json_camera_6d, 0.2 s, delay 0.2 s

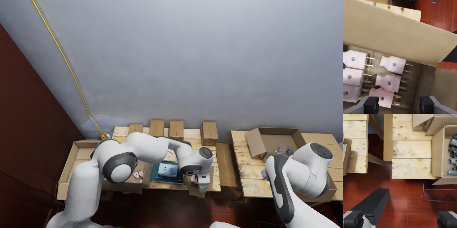R 501 303 799, -2 64 77, 100 3 0, 78. L 166 393 1046, -1 72 70, 5 70 -72, 43. Camera 1140, 0 -64 -77
{"right": {"position": [0.501, 0.303, 0.799], "rotation": [0.028, -0.770, 0.638, 0.999, 0.035, -0.002], "gripper": 0.078}, "left": {"position": [0.166, 0.393, 1.046], "rotation": [0.999, -0.023, 0.044, 0.047, 0.696, -0.716], "gripper": 0.043}}

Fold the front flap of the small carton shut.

{"right": {"position": [0.501, 0.303, 0.798], "rotation": [0.027, -0.770, 0.638, 0.999, 0.034, -0.002], "gripper": 0.078}, "left": {"position": [0.161, 0.396, 1.037], "rotation": [0.912, -0.299, 0.279, 0.409, 0.651, -0.640], "gripper": 0.032}}
